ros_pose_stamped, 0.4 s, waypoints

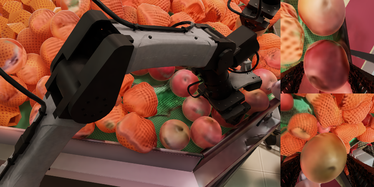R 477 -258 196, 33 0 -95, 78 -56 27, 86. L 279 -187 46, 0 -39 -92, -89 -43 18, 83. Camera -77 -1 548, 63 7 -78, 8 -100 -3
right_pose: {position: {x: 0.4766, y: -0.2583, z: 0.1956}, orientation: {x: 0.872, y: 0.461, z: 0.146, w: 0.077}}
right_gripper: {position: 0.0858}
left_pose: {position: {x: 0.2792, y: -0.1872, z: 0.0463}, orientation: {x: 0.838, y: -0.508, z: 0.106, w: 0.171}}
left_gripper: {position: 0.0834}

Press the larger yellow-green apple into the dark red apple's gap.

right_gripper: {position: 0.0755}
left_pose: {position: {x: 0.2829, y: -0.1889, z: 0.0428}, orientation: {x: 0.838, y: -0.508, z: 0.116, w: 0.163}}
left_gripper: {position: 0.0722}
